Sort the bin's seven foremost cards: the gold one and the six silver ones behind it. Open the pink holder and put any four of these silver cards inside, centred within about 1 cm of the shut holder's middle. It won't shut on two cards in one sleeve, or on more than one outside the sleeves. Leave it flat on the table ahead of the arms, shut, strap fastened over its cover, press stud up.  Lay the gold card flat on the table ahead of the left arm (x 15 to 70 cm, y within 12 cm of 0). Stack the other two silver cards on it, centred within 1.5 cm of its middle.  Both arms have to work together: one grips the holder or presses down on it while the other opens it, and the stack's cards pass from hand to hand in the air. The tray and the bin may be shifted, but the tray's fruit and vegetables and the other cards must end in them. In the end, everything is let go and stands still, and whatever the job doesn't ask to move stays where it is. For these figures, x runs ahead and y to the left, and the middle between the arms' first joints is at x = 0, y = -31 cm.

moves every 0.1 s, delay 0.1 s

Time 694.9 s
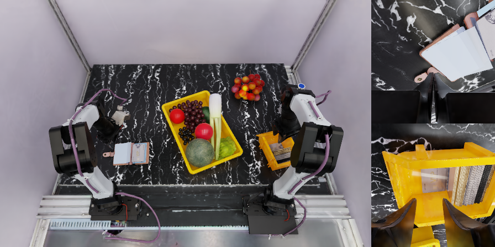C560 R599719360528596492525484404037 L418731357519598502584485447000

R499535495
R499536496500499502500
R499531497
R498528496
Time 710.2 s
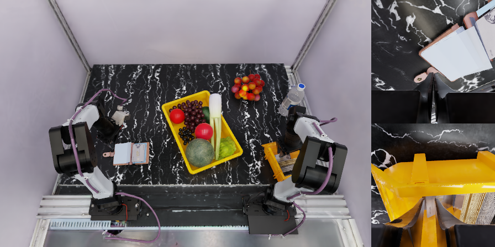C560 R604731346527596496525489404014 L418731357519598502584484447000

R500493489497499500500
R500493490497499500500
R499493490
R499493491
R499493491
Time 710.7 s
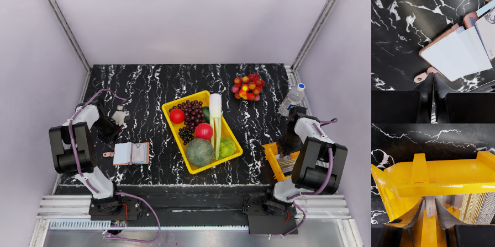C560 R604731345527596496525489404014 L418731357519598502584484447000

R500494492
R500495494
R501497498
R502498505
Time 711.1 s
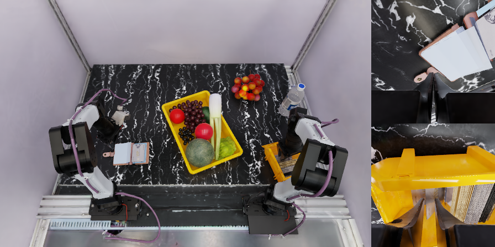C560 R603730342526596491526484405014 L418731357519598502584484447000

R502498508504500499500
R502499509504500499500
R502499509504500499500
R502500508503500499500
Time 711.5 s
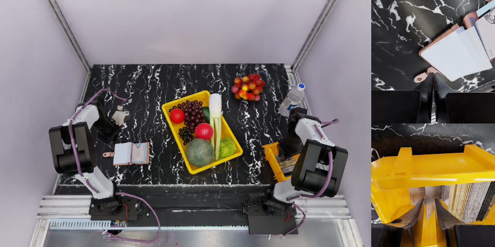C560 R603729341526596491526484405014 L418731357519598502584484447000

R501500507
R501500506
R501499504
R500499503
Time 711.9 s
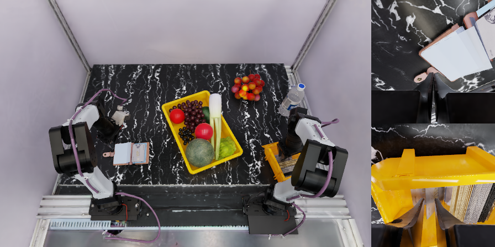C560 R604729342526596492526485405014 L418731357519598502584484447000

R500499502
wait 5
R500500502500500500495
R500500502500500500495
R500501502500500500495
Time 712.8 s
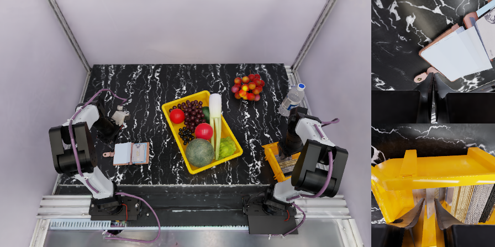C560 R604729343526596493526486404010 L418731357519598502584484447000

R499501502
R499502502500500500493
R499502503500500500494
R499502502499500500495
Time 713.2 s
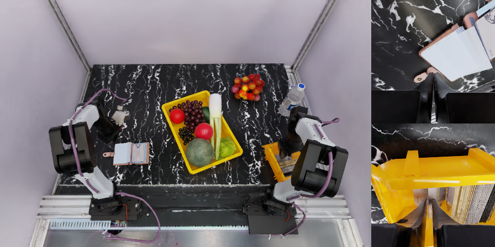C560 R604729343527596494526486404005 L418731357519598502584484447000

R499502502499500500495
R498503501
R498504500
R498504499
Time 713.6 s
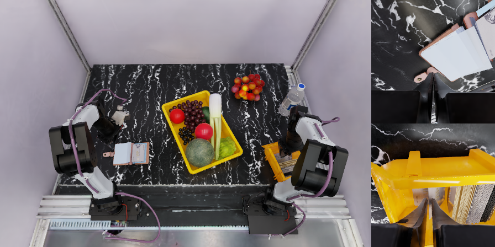C560 R604728344527596494526486405005 L418731357519598502584484447000

R498504499
R498504499
R498504499
R498504499
R499504499
R498503499
R498504499
R498504499
R498504499
R498503499
R499503499496501501496
R499503498493501500496
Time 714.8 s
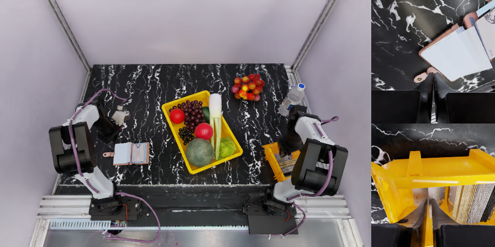C560 R604728344528596493527485405005 L418731357519598502584484447000

R499503498487501498496
R499502497484501497496
R499501496480501496496
R500499494479501495496
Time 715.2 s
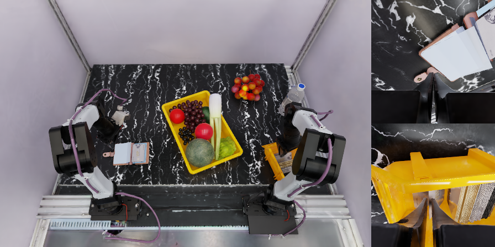C560 R604729345530594482526473407005 L418731357519598502584484447000

R500497492477501494496
R500496490476501494496
R501492490477501494496
R502489488478501494496
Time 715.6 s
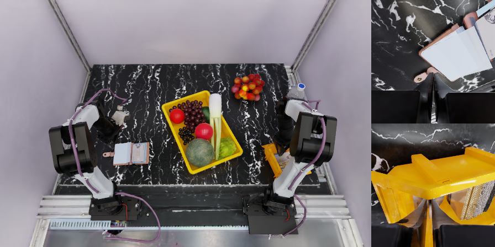C560 R604731347535586464524454415004 L418731357519598502584484447000

R502482487484501495496
R502476487488500497497
R501473489499500500497
R500472493508500503498
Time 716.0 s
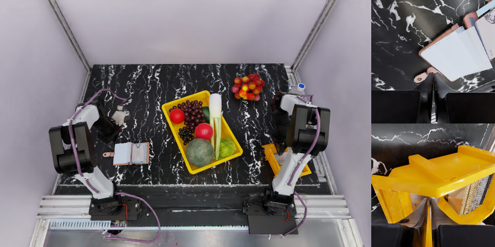C560 R604730347537580454521444420003 L418731357519598502584484447000

R499472496516499505498
R497472499521499507498
R497480500522499508499
R496488501521498509499
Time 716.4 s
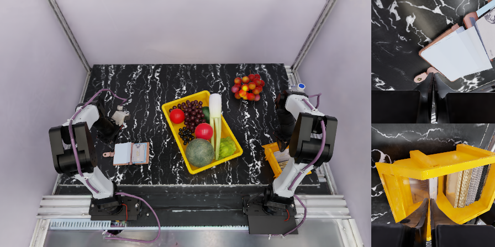C560 R604723348537587468522458412002 L418731357519598502584484447000

R496495502519498509499
R495497504519497509499
R495498505517497508499
R495498505517497508499
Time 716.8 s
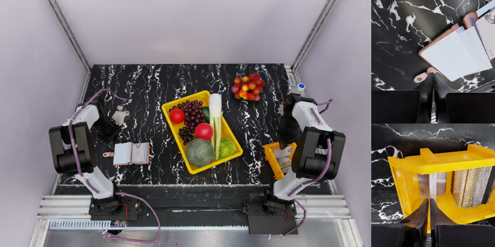C560 R603722350532594485523477405002 L418731357519598502584484447000

R495498505515497507499
R495498504514497507499
R495498503512497506499
R495498502511497506499
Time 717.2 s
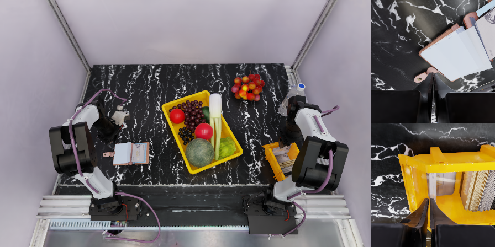C560 R603722352528596498524491403002 L418731357519598502584484447000

R496498500507497505499
R497498498505497504499
R497498497503497503499
R497499495502497503499
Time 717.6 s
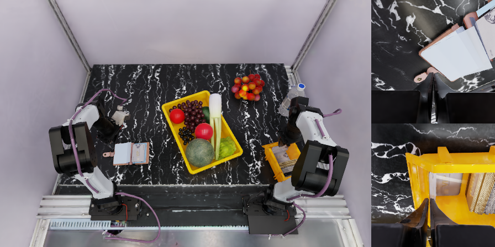C560 R602722353525597504525498403002 L418731357519598502584484447000

R497498495502497503499
R498498495501498502499
R498498497
R498500498
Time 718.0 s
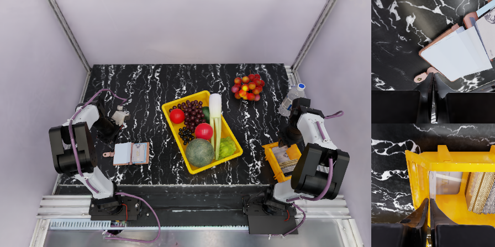C560 R602721352524597506526500403002 L418731357519598502584484447000

R499501498
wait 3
R499504503
R498507508
R498509509
R498511509
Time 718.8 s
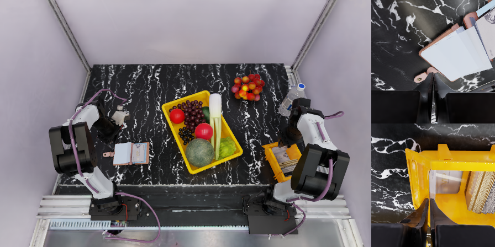C560 R601722352523597506527500404001 L418731357519598502584484447000

R499511508
R499511507
R498512505
R498512505
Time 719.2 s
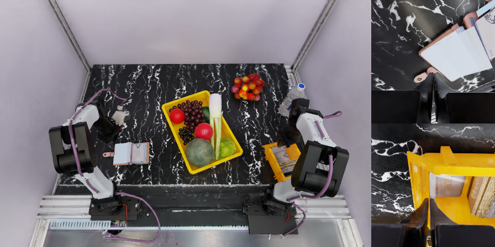C560 R602724353523597506527500404001 L418731357519598502584484447000

R498510505
R498508504
R498507503
R498507502
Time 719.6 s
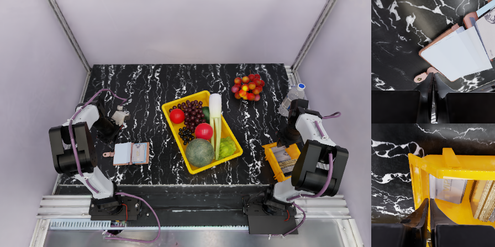C560 R602725354523597507527501404001 L418731357519598502584484447000

R498507502
R498506502
R498506501
R499504501
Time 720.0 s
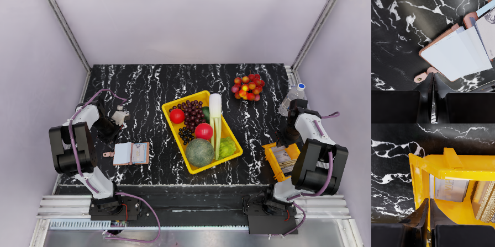C560 R601725354523597507527500404001 L418731357519598502584484447000

R500504501
R500503501
R500503501
R500503500
R500503500
R500503500
R500503501
R500503501
R500503501
R500503500500500500514
R500502500500500500507
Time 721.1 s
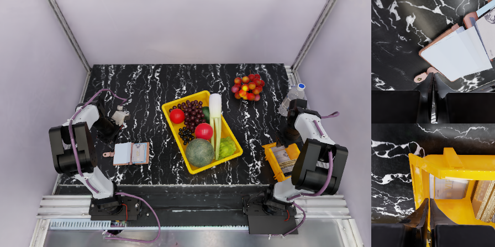C560 R601725354523597507527500404002 L418731357519598502584484447000

R500502500499500500505
R500498501
R501496501
R502496501
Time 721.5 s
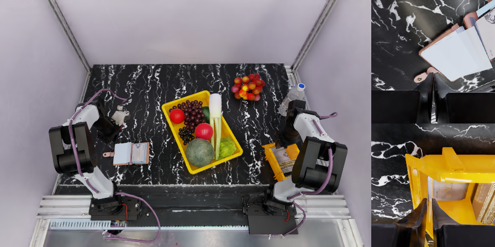C560 R601727354523597505526499404005 L418731357519598502584484447000

R502497500
R502498499
R502498499
R502498499
R502498499501500500495
R502498499501500500495
R501498499
hold
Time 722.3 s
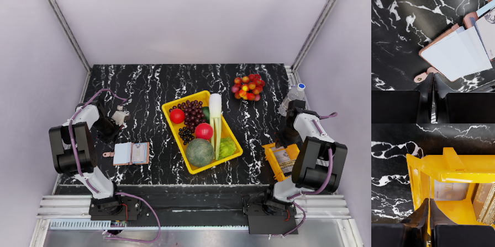C560 R601727354523597505526499404001 L418731357519598502584484447000

hold
hold
hold
hold
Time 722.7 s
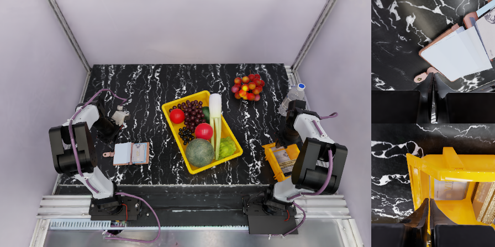C560 R601727354523597506527500404001 L418731357519598502584484447000

hold
hold
R501501497
R501501495
R502501493
